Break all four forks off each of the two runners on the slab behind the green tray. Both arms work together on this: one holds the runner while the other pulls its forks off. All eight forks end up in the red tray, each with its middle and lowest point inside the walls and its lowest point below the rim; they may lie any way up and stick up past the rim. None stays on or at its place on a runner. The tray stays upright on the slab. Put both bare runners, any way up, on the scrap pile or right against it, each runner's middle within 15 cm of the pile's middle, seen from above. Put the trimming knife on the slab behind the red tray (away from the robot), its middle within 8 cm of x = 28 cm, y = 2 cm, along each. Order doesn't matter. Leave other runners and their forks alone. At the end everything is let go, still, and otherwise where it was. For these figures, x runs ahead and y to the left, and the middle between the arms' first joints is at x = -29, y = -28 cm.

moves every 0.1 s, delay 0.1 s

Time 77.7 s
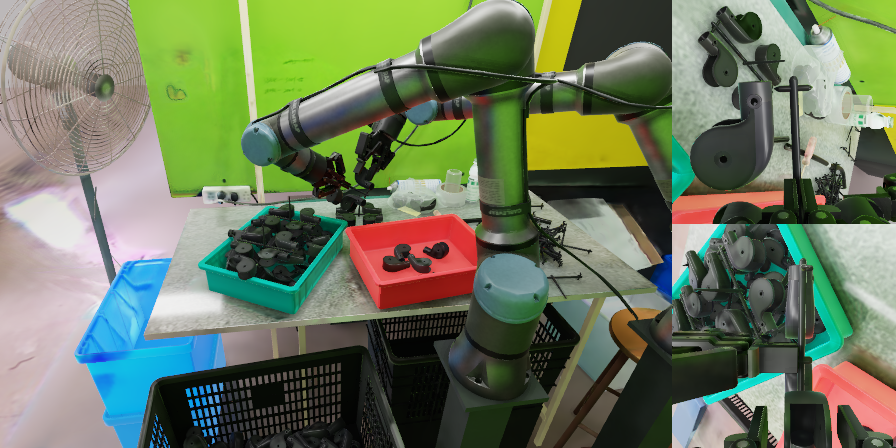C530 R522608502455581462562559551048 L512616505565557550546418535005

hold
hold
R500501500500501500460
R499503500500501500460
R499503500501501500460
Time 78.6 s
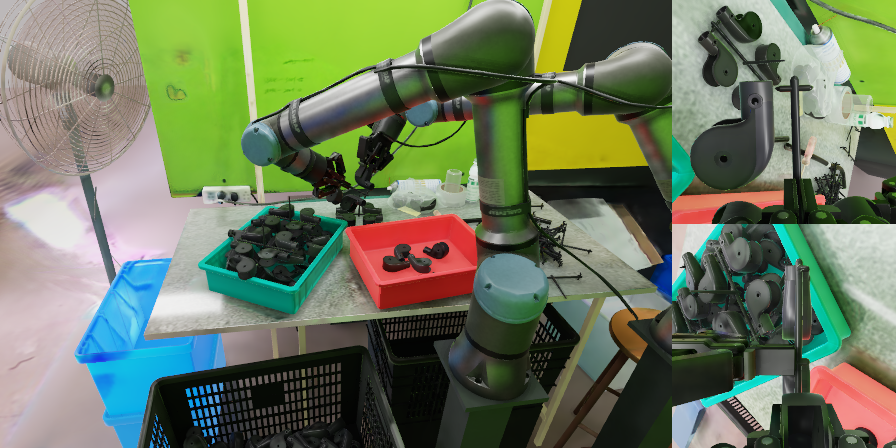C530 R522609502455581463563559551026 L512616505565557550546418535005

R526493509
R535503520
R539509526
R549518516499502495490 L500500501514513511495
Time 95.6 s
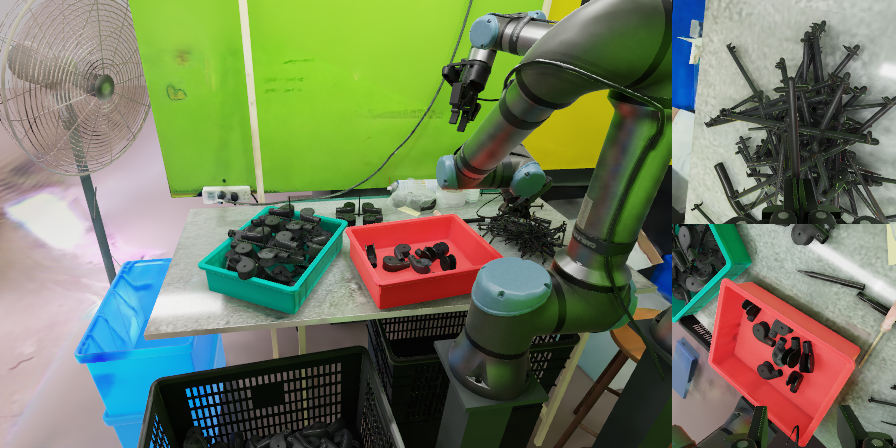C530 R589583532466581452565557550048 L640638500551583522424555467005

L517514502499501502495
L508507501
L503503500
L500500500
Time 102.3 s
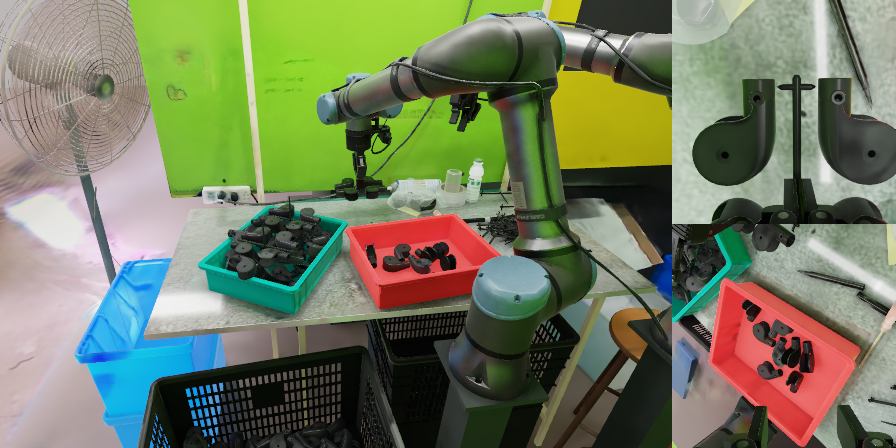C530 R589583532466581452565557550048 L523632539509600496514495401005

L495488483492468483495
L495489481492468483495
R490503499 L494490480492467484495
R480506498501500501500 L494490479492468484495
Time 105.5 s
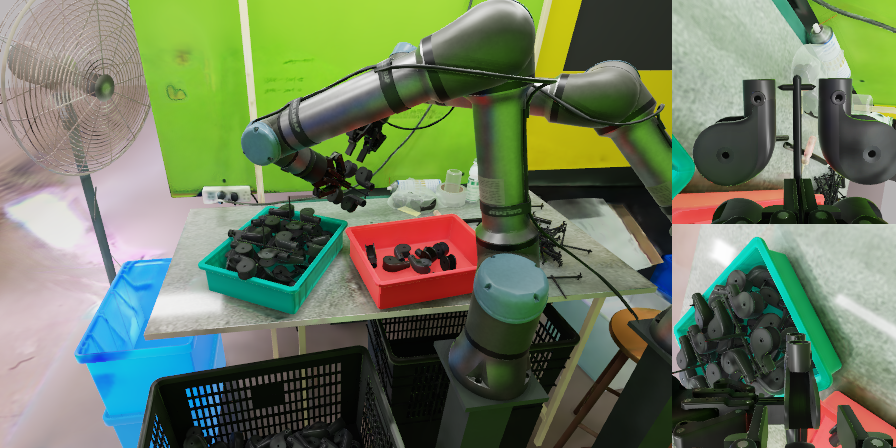C530 R516602518454581464564558550048 L513616505565557550545418536005

R490520491
R492516492
R496509495
R498504497
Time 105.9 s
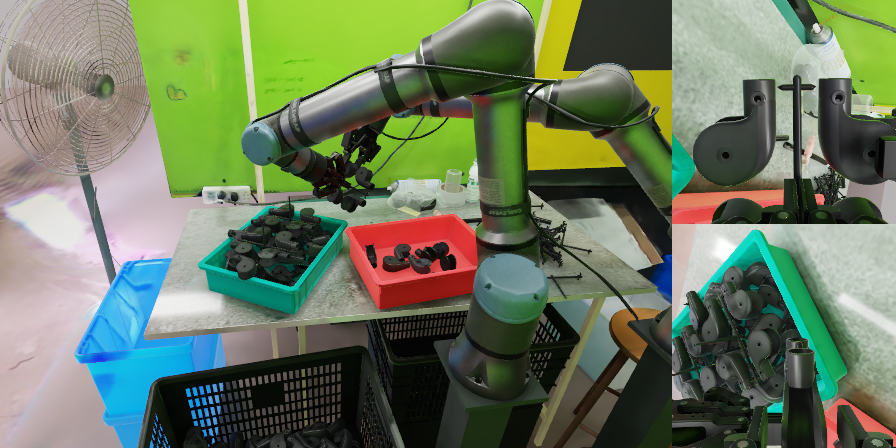C530 R513608515454581464564558550048 L513616505565557550545418536005

hold
hold
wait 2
R500502499500501500460
R500502498501501501460
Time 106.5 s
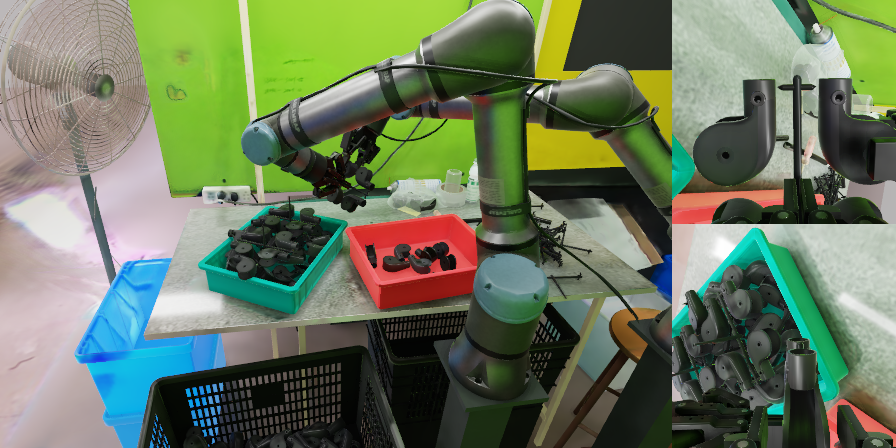C530 R512609515454581464564558550048 L513616505565557550545418536005

R500501498501501501460
R500497499501500501470
R500493505500500500474
R500488510500500500474
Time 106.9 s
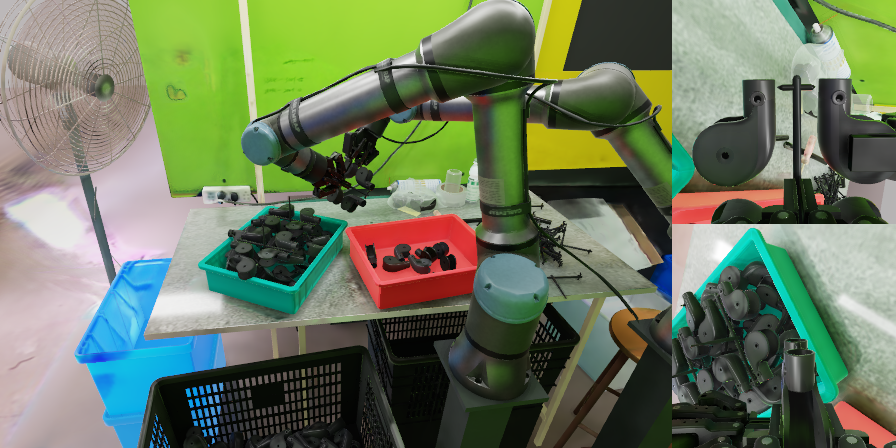C530 R512610514454581465564558550027 L513616505565558550545418536005

R507489518500500501474
R514492524
R528503529
R536509530
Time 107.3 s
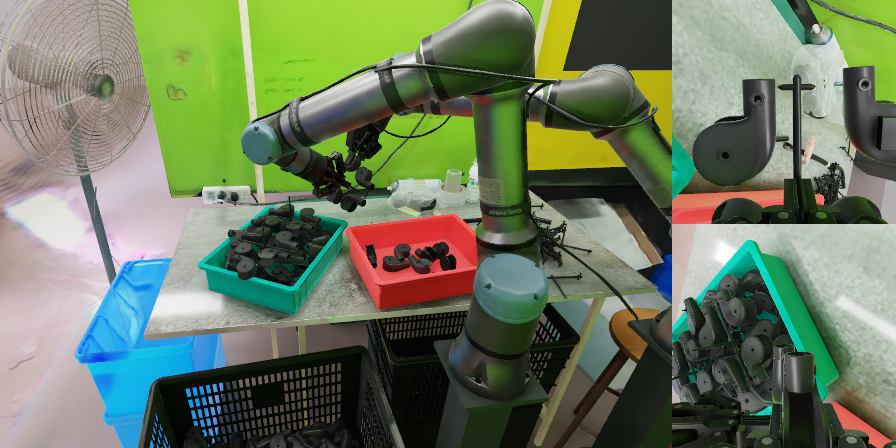C530 R516607521453581465564559550026 L512615505565558550545418536005

R546518511497501497490
R549518490494502495490
R542517461492503493490
R533514447491504492490
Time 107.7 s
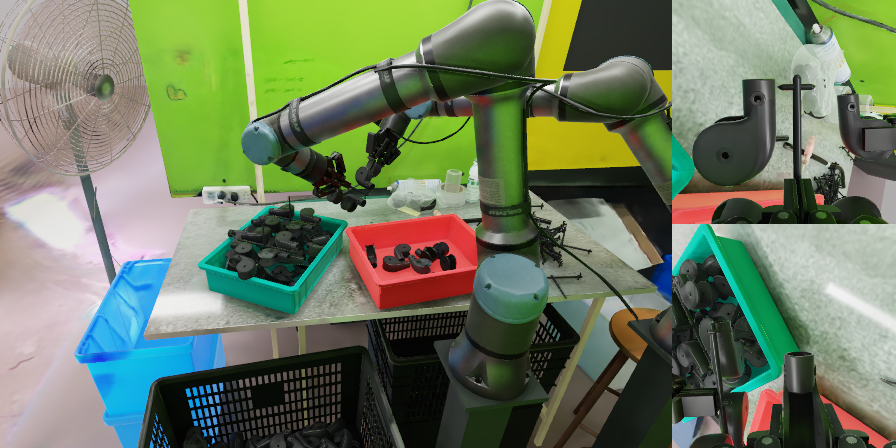C530 R532615522457581461568558546026 L513616505565558550545418536005

R525511436491504492490
R524511436490504492490
R524512435491504492490
R524513435491504491490
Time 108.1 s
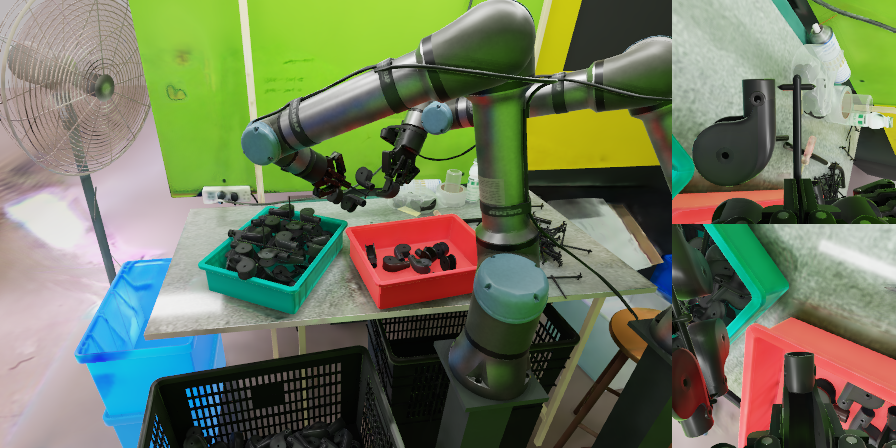C530 R542620500464580453576555535026 L513616505565558550545418536005

R524513435491504491490
R524512436490504492490
R524514437490504492490
R523517439490504492490
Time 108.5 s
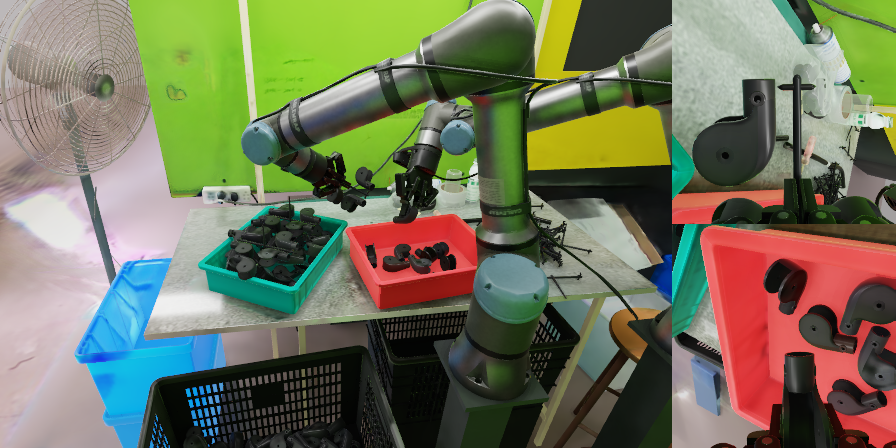C530 R551626475470578445584549524026 L513616505565558550545418536005

R517526451492503494490
R512533463495502496490
R506535479
R503534488
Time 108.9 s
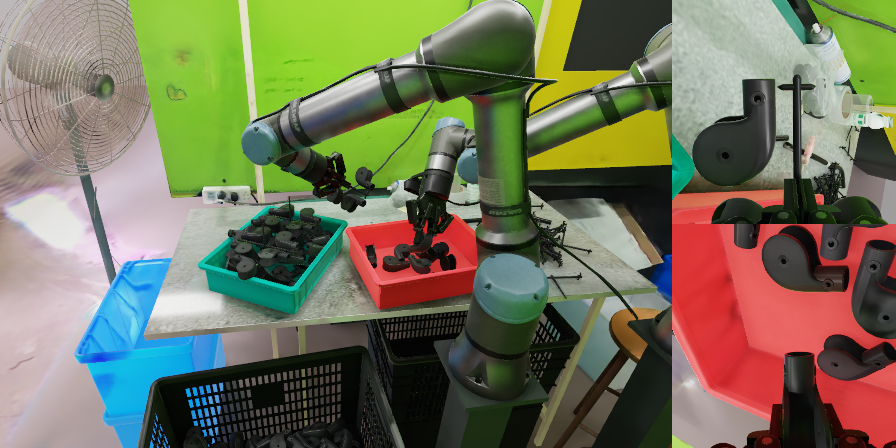C530 R557637458474575439588545517026 L513616505565558550545418536005

R500526496
R499521497
R499510499
R500504499
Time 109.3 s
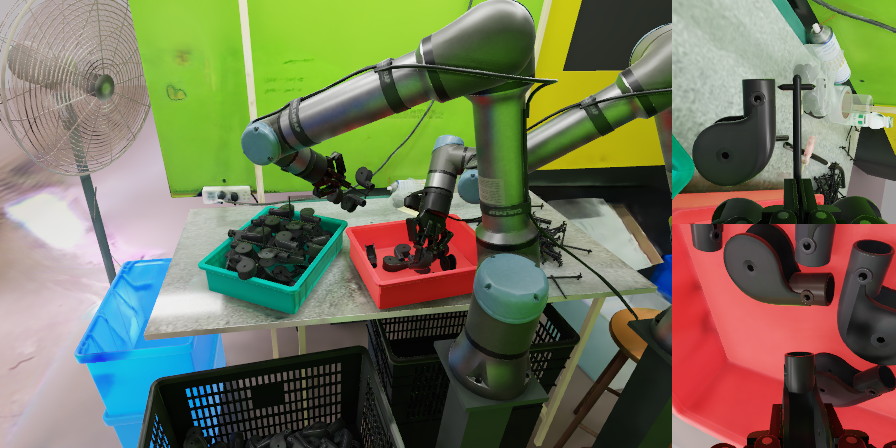C530 R558646456474575439588544517026 L513616505565558550545418536005

hold
hold
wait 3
R500498501500500500522
R500498501500500500522
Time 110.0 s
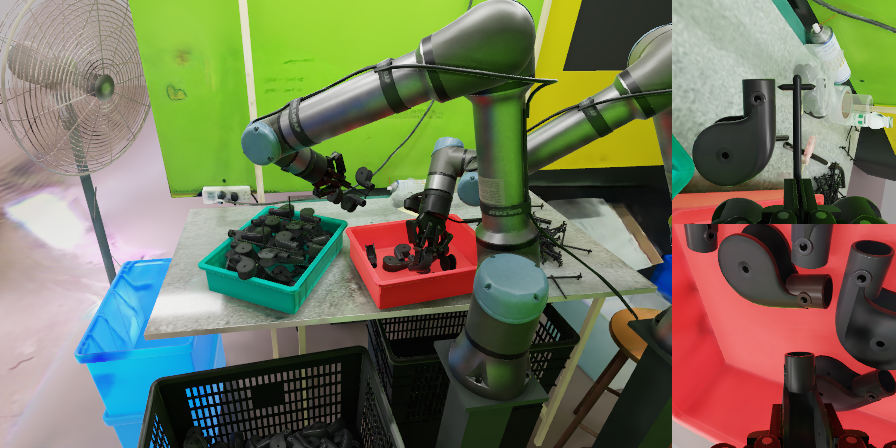C530 R558647456474575439588544517026 L513616505565558550545418536005

R502492507500500500522
R504485512500500500514
R507473517
R508466517
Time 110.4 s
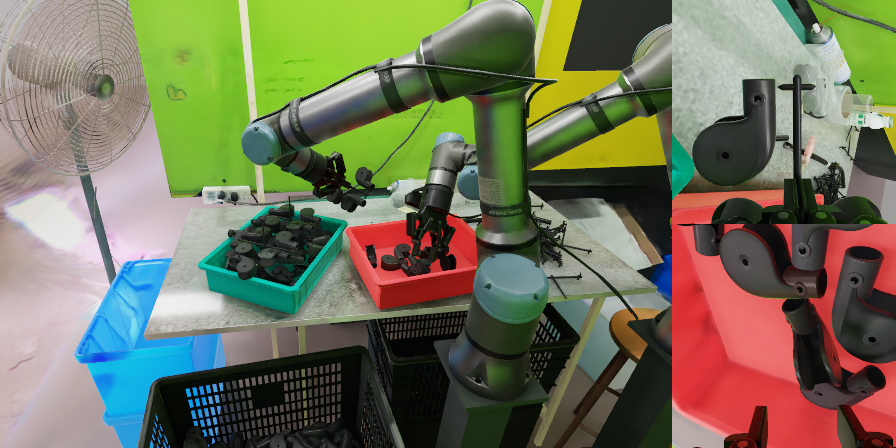C530 R559643458474574438588544517048 L513616505565558550545418536005

R505456521502499502500
R502451524503498503500
R493454540507497507500
R486462553510496509500
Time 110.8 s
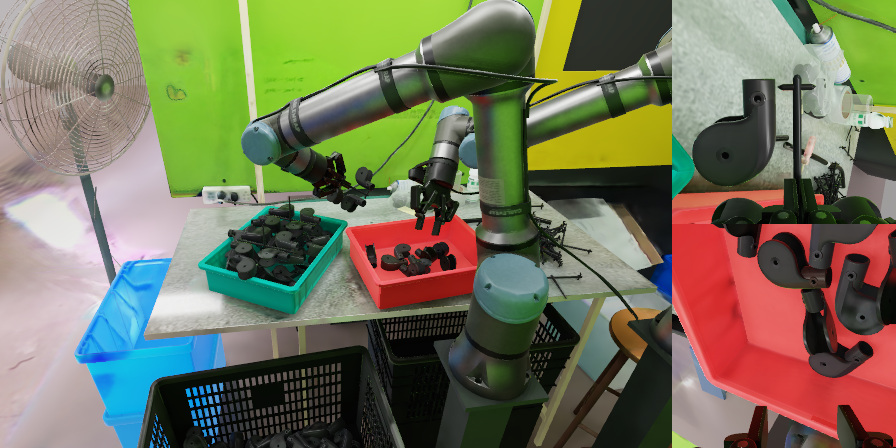C530 R560627467473575440587546519048 L513616505565558550545418536005

R480470563513495511500
R479474563513495511500
R478476564512495512500
R479476564512495512500
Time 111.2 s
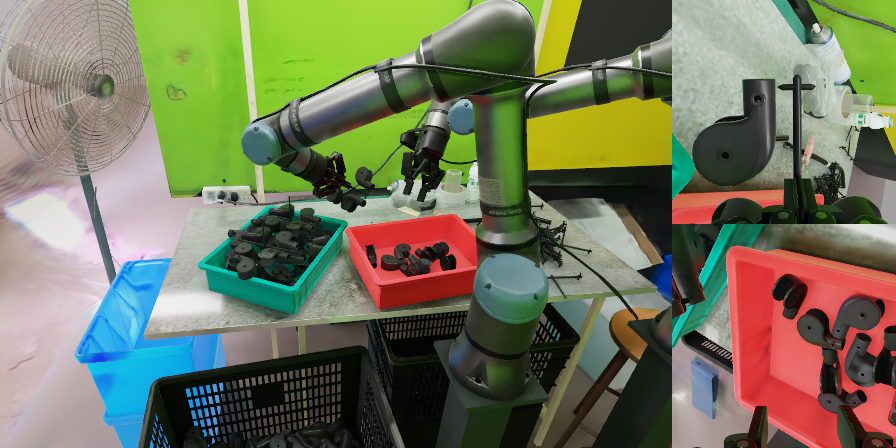C530 R553615489465580450578554532048 L513616505565558550545418536005

R478476564513495511500
R477475563513495511500
R465472537510496509500
R454470511507497507500
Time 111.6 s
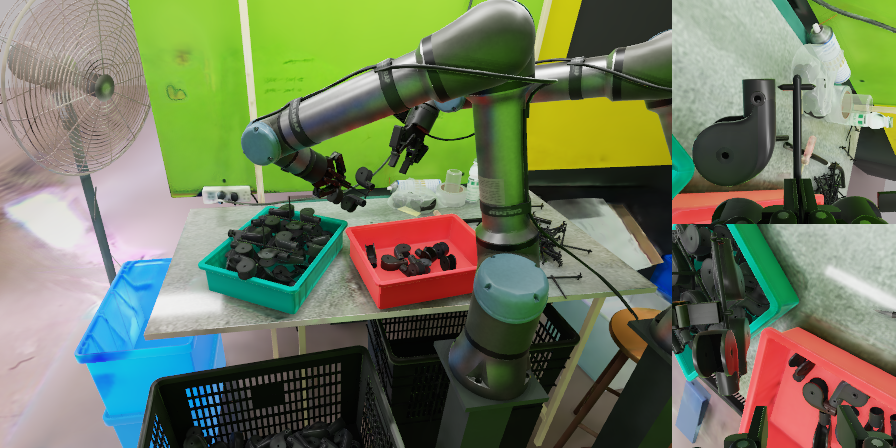C530 R544605512456581461567558546048 L513616505565558550545418536005

R451483483503498503500
R456497474
R468517475
R476526482
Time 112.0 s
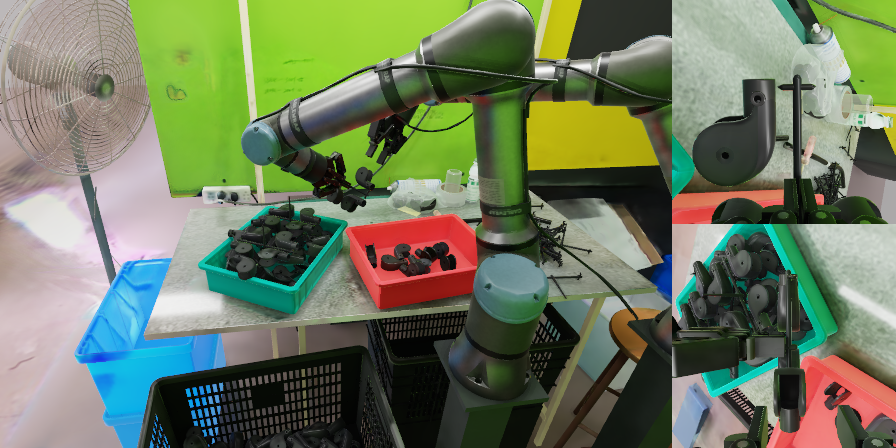C530 R528599507453581463563559550048 L513616505565558550545418536005

R485528489
R489523490
R494513495
R498508498
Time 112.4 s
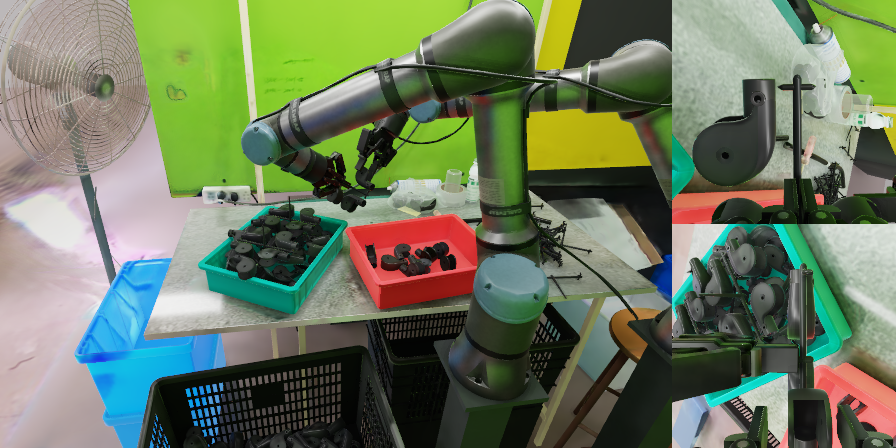C530 R522607503453580464563559550048 L513616505565558550545418536005

R500503500
R500502500
R500502500
R500502500
R500502500
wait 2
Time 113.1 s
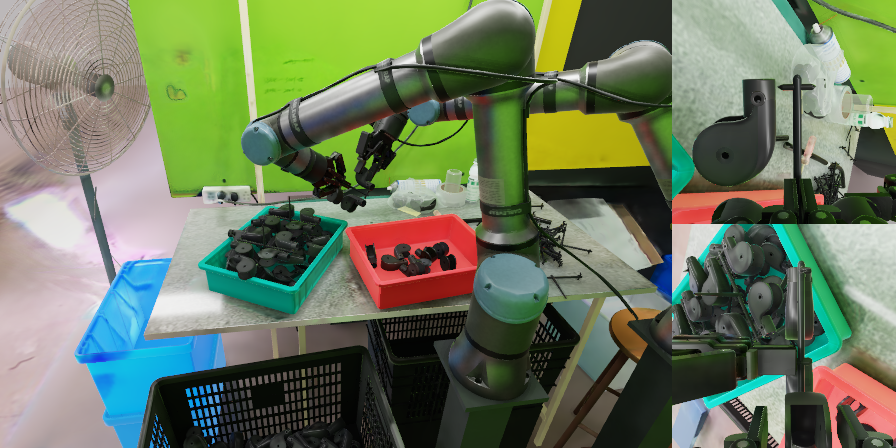C530 R522608503453581463563559550048 L513616505565558550545418536005

hold
hold
R499503499500501499460
R499505498501501499460
R499505498501501499460
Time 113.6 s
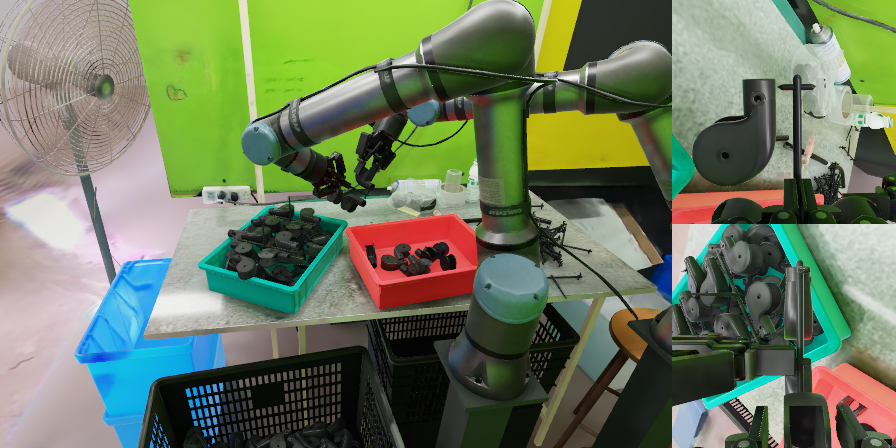C530 R522609503454581464564559550039 L513616505565558550545418536005

R500502499500500500470
R505495499500500500474
R510490498500500500474
R521491503500500500474
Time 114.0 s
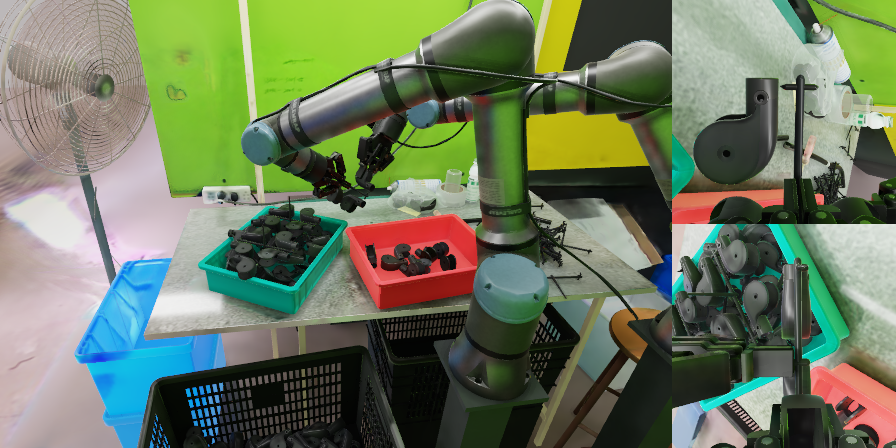C530 R522609502454581464564558550026 L513616505565557550545418536005

R527495509
R535510514500501499490
R538520515499503498490
R536534495497510491490 L499500500515512512495
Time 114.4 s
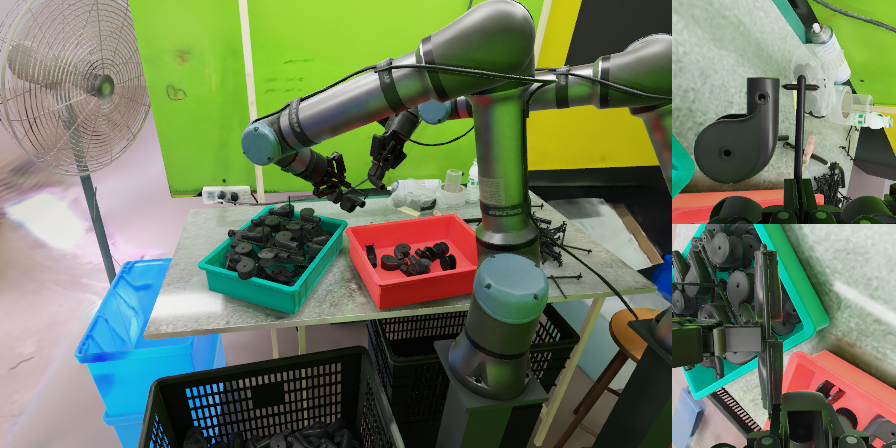C530 R533610505455582464565557549026 L513616505565557550545418536005

R530541474495517485490 L500500500529525523495
R522546456494521480490 L500500500539535531495
R518546455494521480490 L500499500539535531495
R511546463495515485490 L500500500539535531495
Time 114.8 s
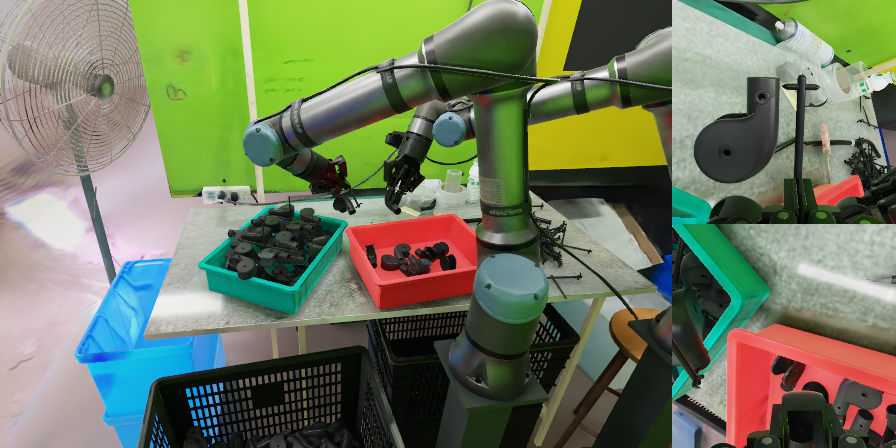C530 R543626495464588467584545530026 L512616505565557550571430489005

R507545471497510490490 L501499500539535531495
R502541483499504496490 L500499499539535531495
R501538488 L500499499539535531495
R499528495 L500500500539534531495
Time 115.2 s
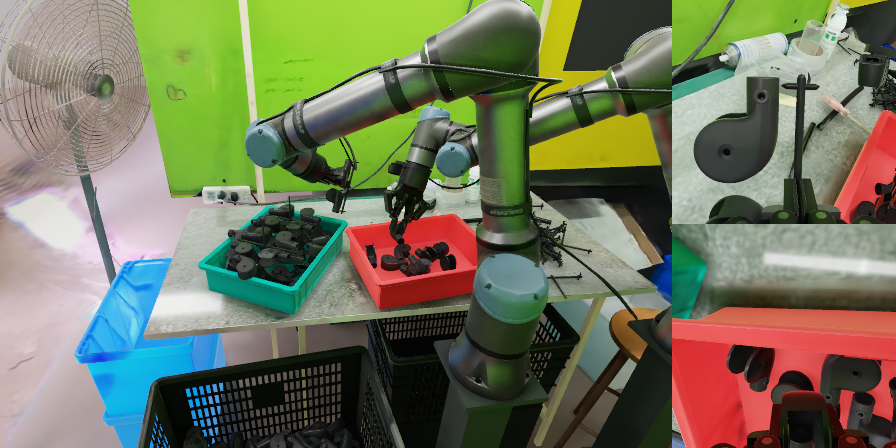C530 R545642486471590468592536518026 L513616505565557550570481431005

R499522497 L500499500538534531495
R499511499 L500499500539535531495
R500505499 L500499499539535531495
L500499500539535531495
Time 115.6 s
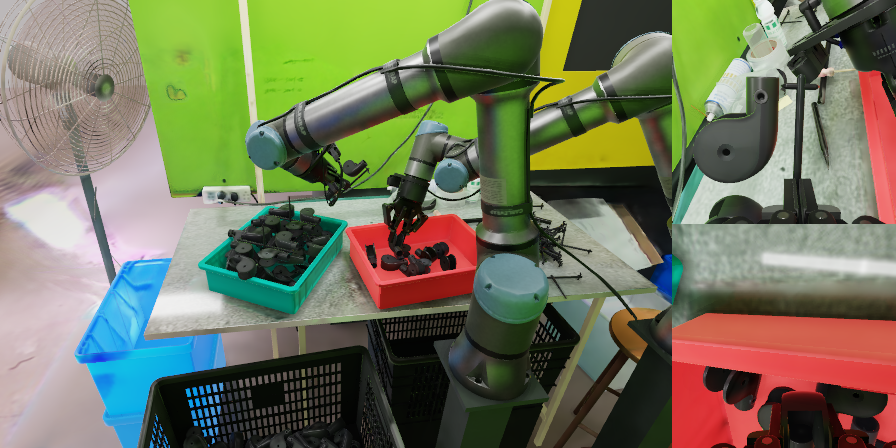C530 R545649484471590468592535518026 L513616505565558550521550416005

L500500500538534530495
L500500500538535530495
L500500500539535530495
L499500500524522519495
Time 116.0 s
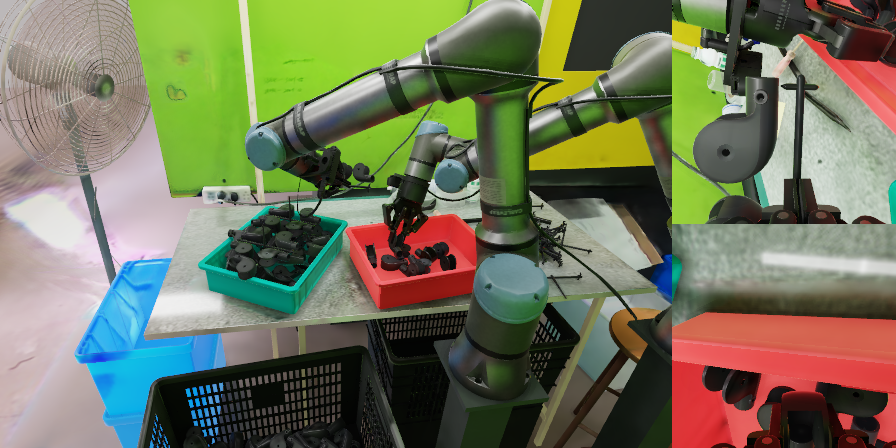C530 R545649484471590468592535518026 L513616505565557550470580447005

L499500500510508508495
hold
hold
hold
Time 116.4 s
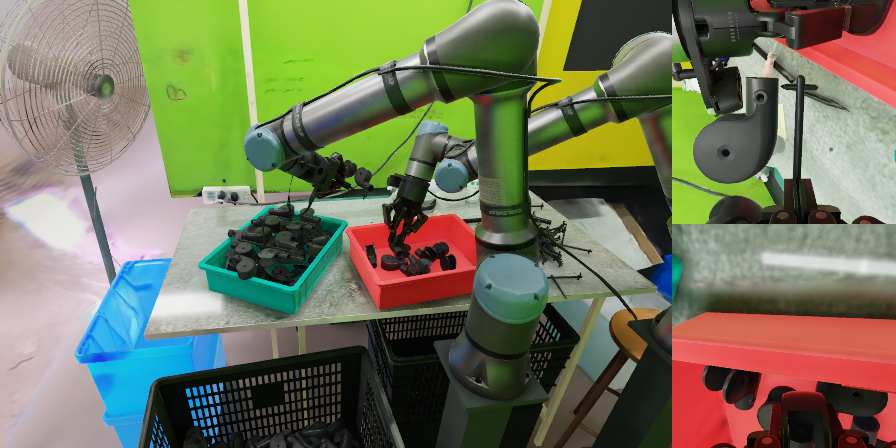C530 R545649484471590468592535518026 L513616505565557550455582464005

hold
R500499501500500500522
R501499501500500500522
R503490504500500500522
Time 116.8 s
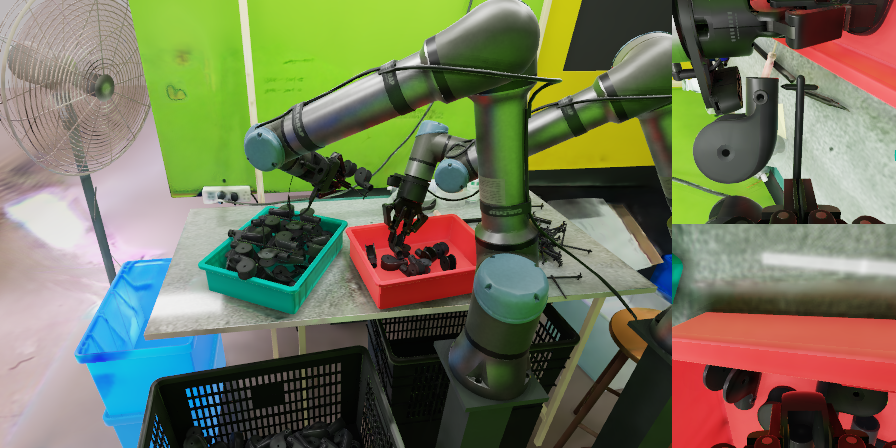C530 R545649484471590468592535518030 L512616505564557550455582464005

R506482507500500501514
R508469509
R509463509
R505452515501499501500
